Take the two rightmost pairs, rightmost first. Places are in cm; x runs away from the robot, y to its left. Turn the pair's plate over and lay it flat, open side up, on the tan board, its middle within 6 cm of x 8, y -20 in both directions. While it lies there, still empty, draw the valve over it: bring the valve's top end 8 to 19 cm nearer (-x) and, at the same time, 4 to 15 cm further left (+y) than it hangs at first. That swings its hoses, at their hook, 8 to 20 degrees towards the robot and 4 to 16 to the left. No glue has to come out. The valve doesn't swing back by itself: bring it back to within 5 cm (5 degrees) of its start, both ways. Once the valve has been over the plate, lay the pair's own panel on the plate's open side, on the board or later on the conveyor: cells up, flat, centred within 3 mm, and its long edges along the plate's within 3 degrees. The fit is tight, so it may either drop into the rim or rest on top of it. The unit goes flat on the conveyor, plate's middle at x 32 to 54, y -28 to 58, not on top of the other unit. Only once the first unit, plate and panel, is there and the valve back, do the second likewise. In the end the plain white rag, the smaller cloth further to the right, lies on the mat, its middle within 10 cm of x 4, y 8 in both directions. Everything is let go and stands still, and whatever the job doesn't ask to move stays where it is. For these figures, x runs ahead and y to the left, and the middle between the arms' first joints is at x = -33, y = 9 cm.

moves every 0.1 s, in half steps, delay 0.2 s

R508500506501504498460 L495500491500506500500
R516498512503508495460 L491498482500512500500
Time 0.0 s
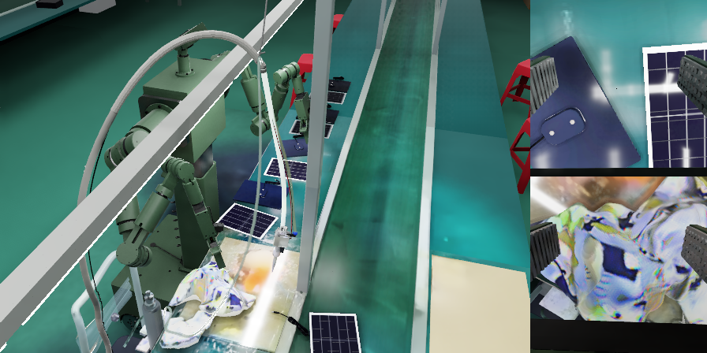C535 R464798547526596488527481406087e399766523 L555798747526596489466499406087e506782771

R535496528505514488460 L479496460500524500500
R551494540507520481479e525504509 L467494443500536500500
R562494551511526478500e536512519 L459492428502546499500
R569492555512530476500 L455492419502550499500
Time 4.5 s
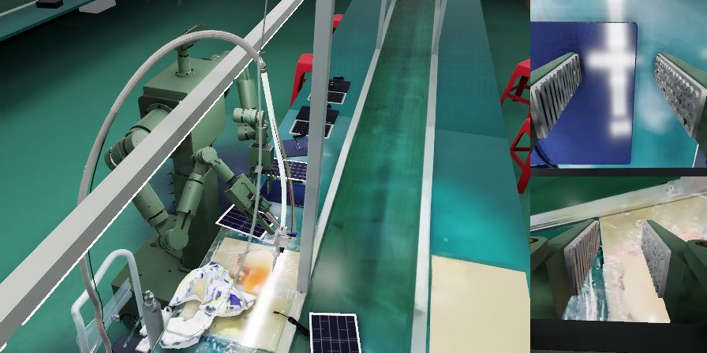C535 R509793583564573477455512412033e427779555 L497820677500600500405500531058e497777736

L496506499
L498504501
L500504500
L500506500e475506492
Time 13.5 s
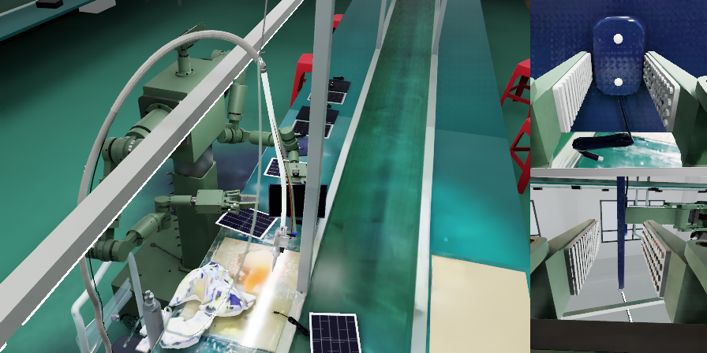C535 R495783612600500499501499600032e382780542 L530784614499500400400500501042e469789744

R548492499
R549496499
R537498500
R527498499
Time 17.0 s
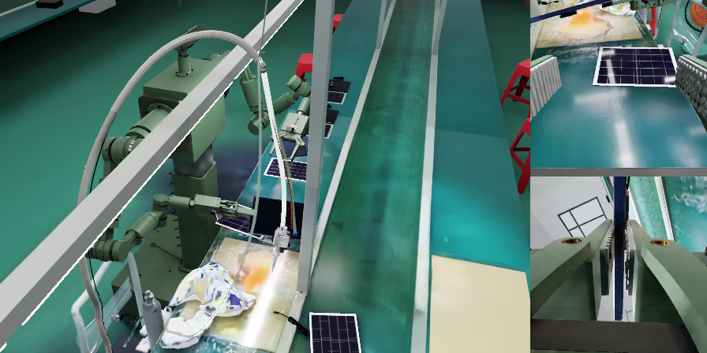C535 R491794605599512491492593535007e380780543 L515778676460545420410500545084e502784781

R439542467470516511493
R431548461486522508493
R443548468495518505493
R456544475499514504493
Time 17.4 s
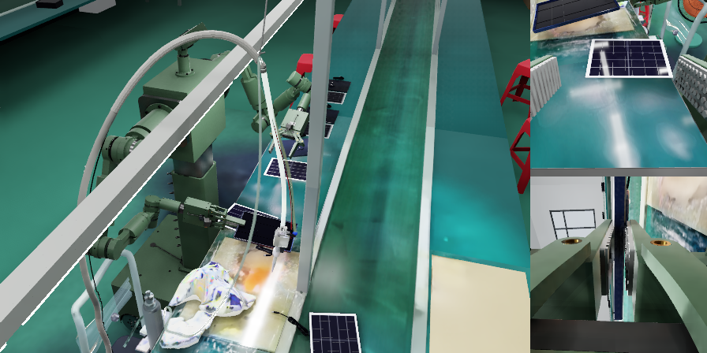C535 R479802598596515477486599506007e375781547 L515777679459548423411500547084e505782782

R473538487501508502493
R491536496
R498526499
R500514500
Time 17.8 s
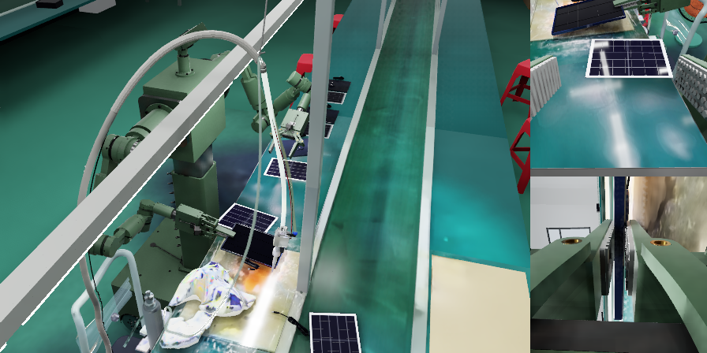C535 R471811593593517469484599506007e371782550 L514777679459549423411500547084e505782782

R500506500
hold
hold
hold
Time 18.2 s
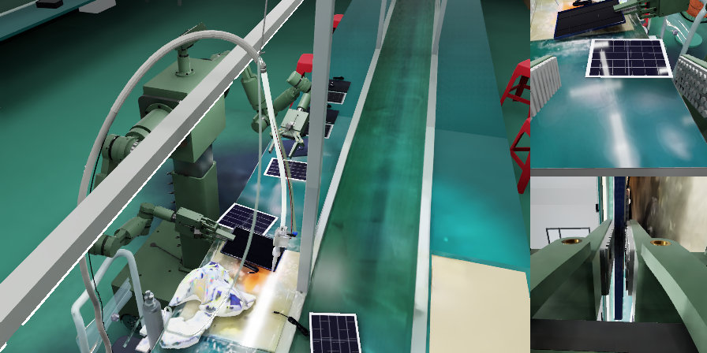C535 R471813593593517469484599506007e371782550 L514777679459549423411500547084e505782782

R500502500501502504519
R500504500503502510519
R502508499505500519517
R504512499510500528505
R502510499509500526500
R502508499508500523500
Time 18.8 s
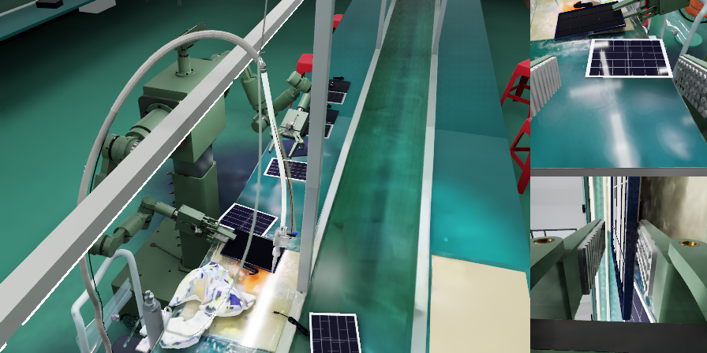C535 R471815593591528469474596509024e370782550 L514777679459549423411500547084e505782782

R500504500506500513500
R496500501502500506500
R485502504
R475502509
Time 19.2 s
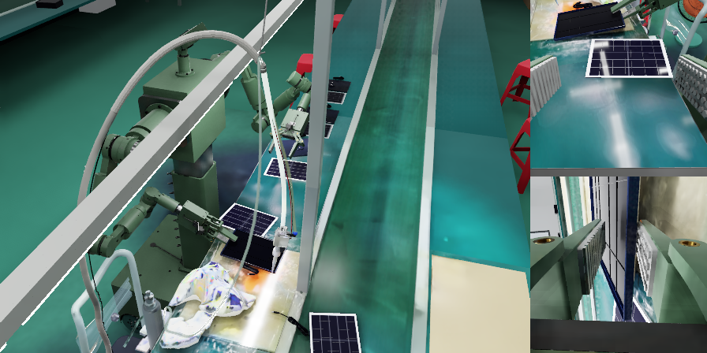C535 R471816593586541471461591514024e369781550 L514777679459549423411500547084e505782782

R472498510
R472494510
R483476505498500501540
R492458500494498502540
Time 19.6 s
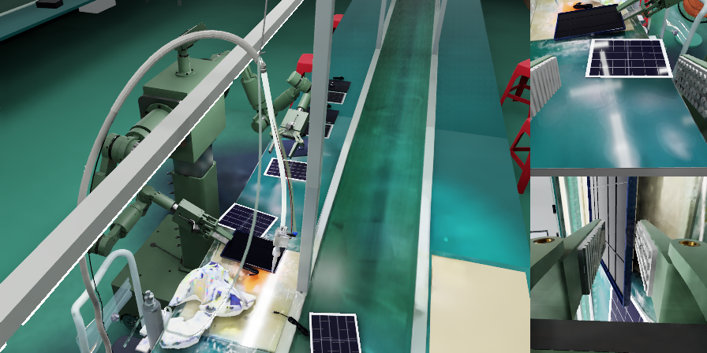C535 R467816595586541471461591514024e367780550 L514777679459549423411500547084e505782782

R503446487478494502531
R512438476462490504512
R525444462447486504500
R533452453437484505500
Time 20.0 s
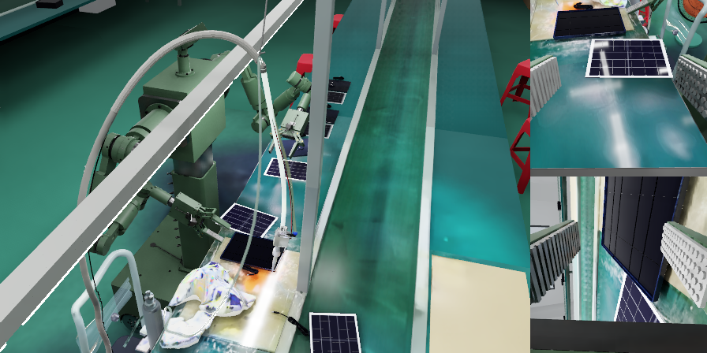C535 R466806593587538468460592500063e366780551 L514777679459549423411500547084e505782782

R535454449431484505500
R535454449431482505500
R535456449431482505500
R535456447429482505500
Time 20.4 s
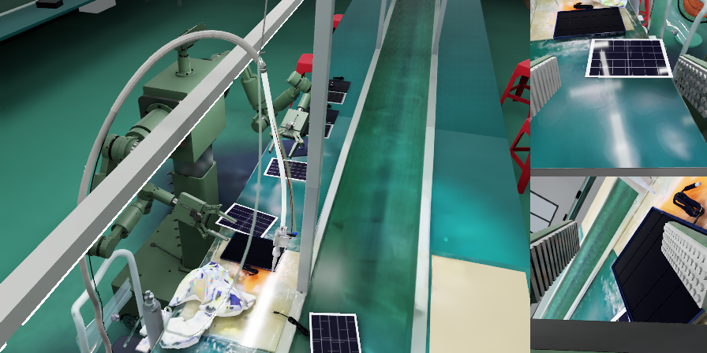C535 R472796584589527464459581459063e369779546 L514777679459549423411500547084e505782782

R535456447429482505500
R535454447431482505500
R532458452435484504500
R529462455441486504500
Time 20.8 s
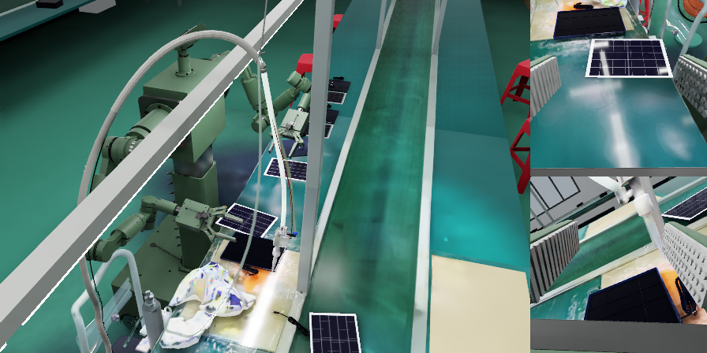C535 R480785572594509468467540414063e372769532 L514777679459549423411500547084e505782782

R522472467457490504500
R514480475471494502500
R507490488485498500500
R501498496
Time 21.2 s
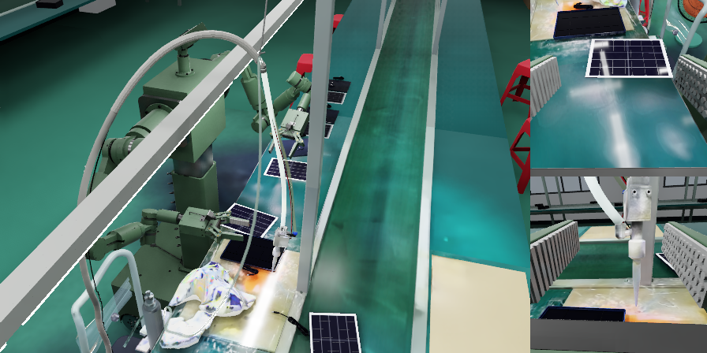C535 R486778564597501476476504403063e372758521 L514777679459549423411500547084e505782782

hold
hold
hold
R510498493501498502500
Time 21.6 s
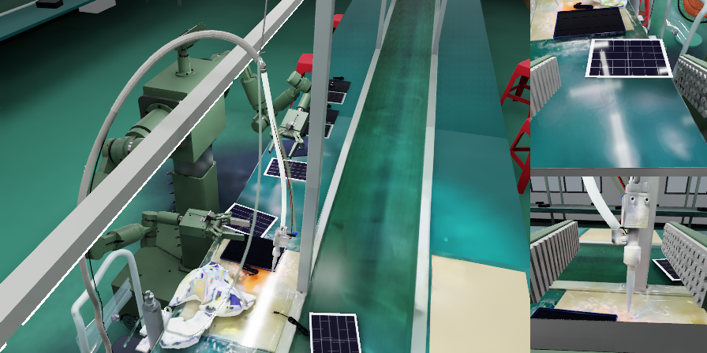C535 R486777563597499476476500403063e372755519 L514777679459549423411500547084e505782782

R521496486
R540492472500494500500
R558490461500492500500
R567486456499494498500
R568488462499494498500
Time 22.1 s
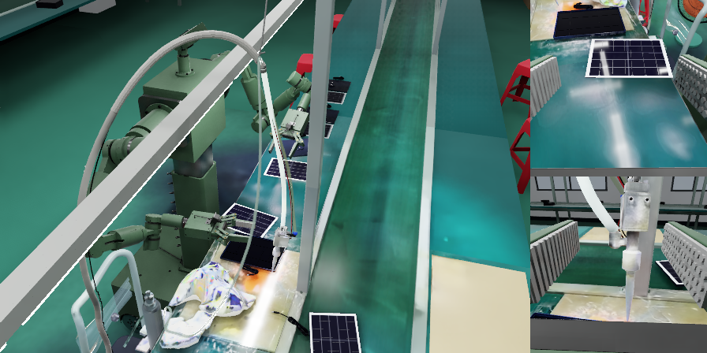C535 R491777561598501479479501402063e373752517 L514777679459549423411500547084e505782782

R567492471
R565494480
R549496490
R532496495
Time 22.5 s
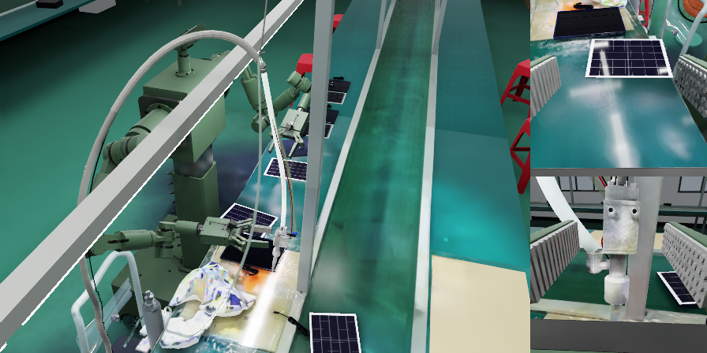C535 R507776552599500483483501401063e377747514 L514777679459549423411500547084e505782782

R514498498500500500460
R504498501500500500460
R502500499500500500467
R500500500500500500487
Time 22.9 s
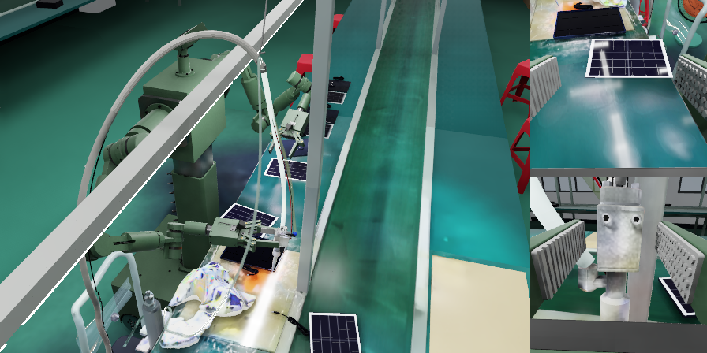C535 R513775551599500483483501401044e380749514 L514777679459549423411500547084e505782782

R500500500500500500491
R500500500500500500491
R500500500500500500491
hold
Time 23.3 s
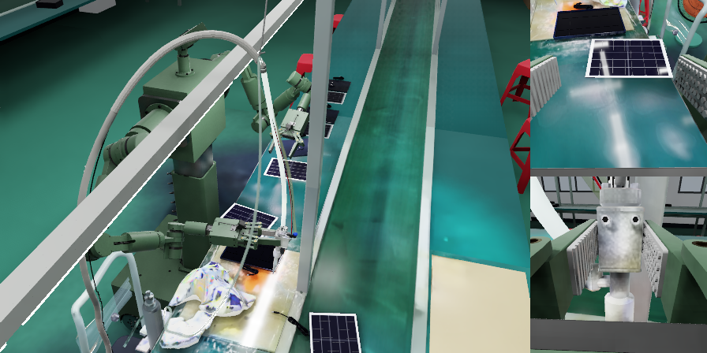C535 R513775551599500483483501401032e380750514 L514777679459549423411500547084e505782782

R494500510
R486498518
R471498539
R460498557
R450494572
R442490583
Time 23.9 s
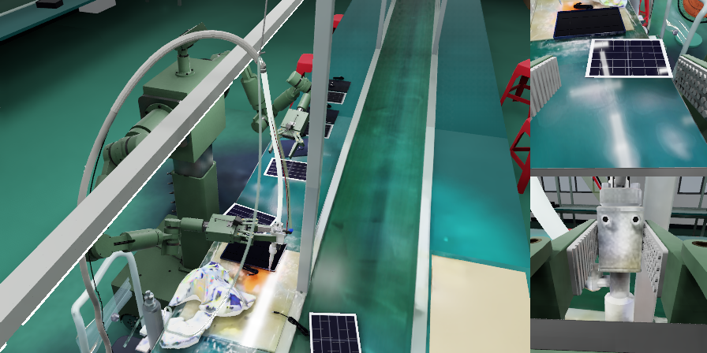C535 R508774557599500483483500401032e380752516 L514777679459549423411500547084e505782782

R443488580
R446486575
R460488557
R474490541
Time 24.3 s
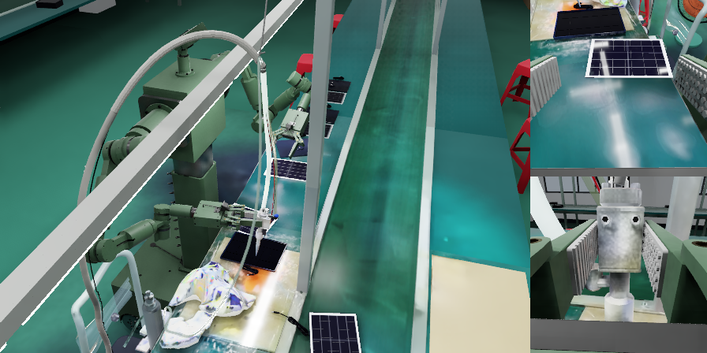C535 R497772573599500483483500401031e379761522 L514777679459549423411500547084e505782782

R490496517
R502502499
R518508474
R530514458
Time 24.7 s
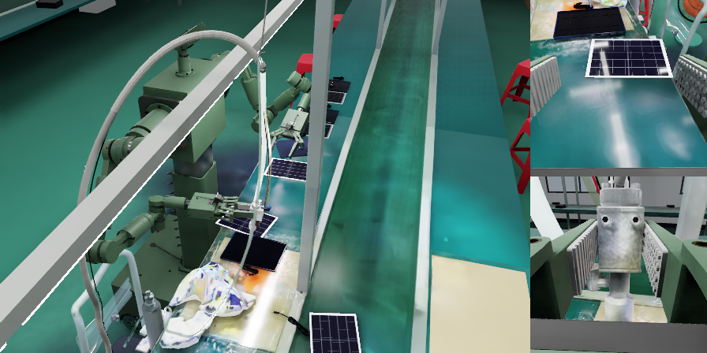C535 R492770580599500483483500401031e379765525 L514777679459549423411500547084e505782782

R545514438
R555516422
R558510417
R556508418
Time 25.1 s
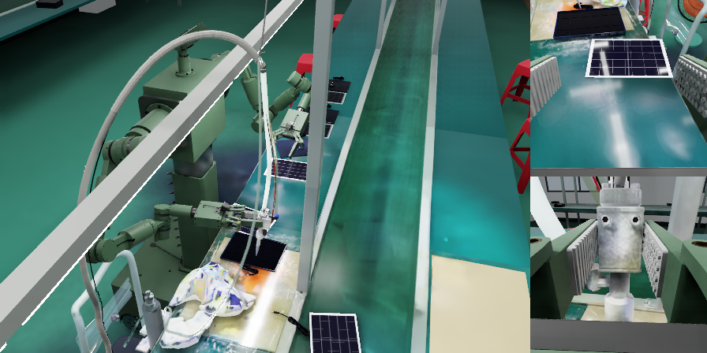C535 R500773570599500484484501401031e380759520 L514777679459549423411500547084e505782782

R546504433
R537500446
R522498469
R508498485
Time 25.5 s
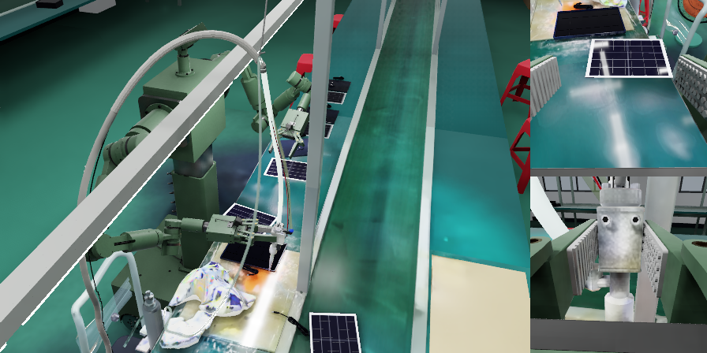C535 R510775556599500483483501401031e380751515 L514777679459549423411500547084e505782782

R503500495
hold
hold
hold
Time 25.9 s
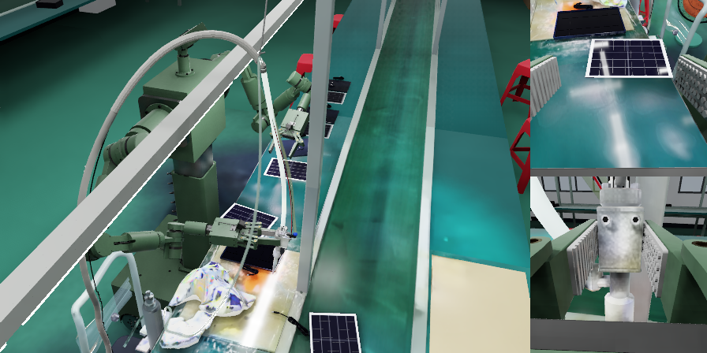C535 R513775552599500483483500401031e381749514 L514777679459549423411500547084e505782782

R500500500500500500529
R500500500500500500529
R500500500500500500524
R500500500500500500506
hold
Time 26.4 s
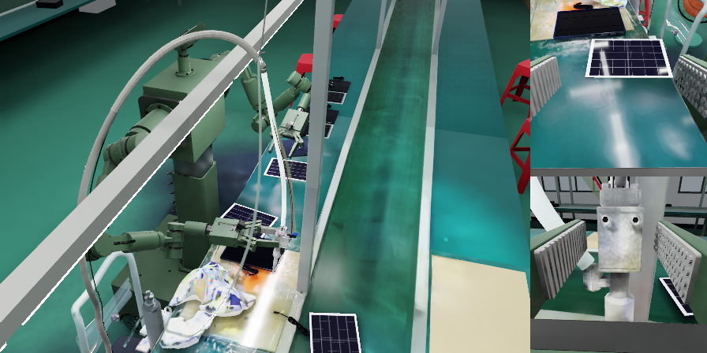C535 R513775551599500483483500401056e381749514 L514777679459549423411500547084e505782782

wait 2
R488500501
R476500503
R461508517502502508481
R452516530504504513481
